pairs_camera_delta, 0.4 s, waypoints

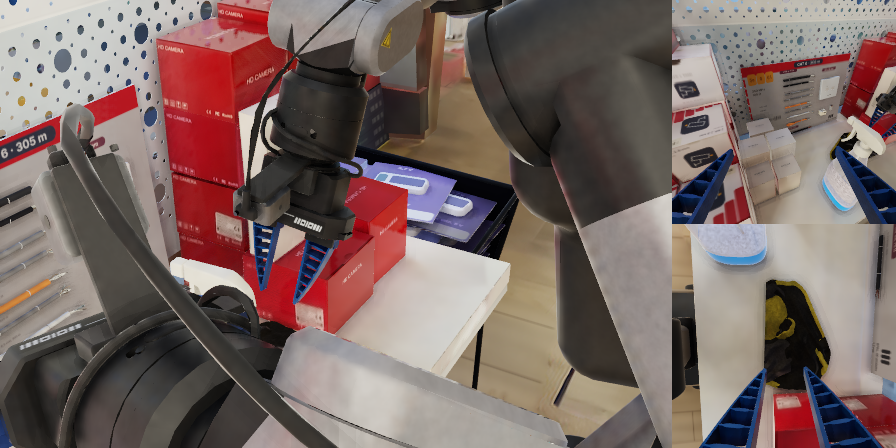R -58 66 905, -22 93 30, -88 -32 35, 37. L -161 67 503, -58 -14 80, 79 -31 52, 101. Camera 616, 0 -88 -48

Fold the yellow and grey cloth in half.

done
